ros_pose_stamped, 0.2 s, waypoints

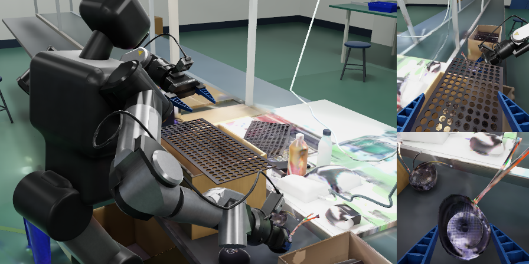R 246 -468 78, 79 3 -61, 4 -100 0, 67. L 331 -101 367, -3 -95 -31, -100 4 -1, 100. Camera -689 -1035 844, 68 63 -38, 68 -73 0
right_pose: {position: {x: 0.2460, y: -0.4685, z: 0.0784}, orientation: {x: -0.898, y: -0.019, z: -0.439, w: 0.009}}
right_gripper: {position: 0.0669}
left_pose: {position: {x: 0.3311, y: -0.1007, z: 0.3672}, orientation: {x: 0.558, y: -0.586, z: 0.412, w: 0.419}}
left_gripper: {position: 0.0999}

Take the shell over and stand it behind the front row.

right_pose: {position: {x: 0.2460, y: -0.4684, z: 0.0786}, orientation: {x: -0.898, y: -0.019, z: -0.440, w: 0.009}}
right_gripper: {position: 0.0258}
left_pose: {position: {x: 0.3320, y: -0.0963, z: 0.3542}, orientation: {x: 0.513, y: -0.666, z: 0.430, w: 0.328}}
left_gripper: {position: 0.1008}
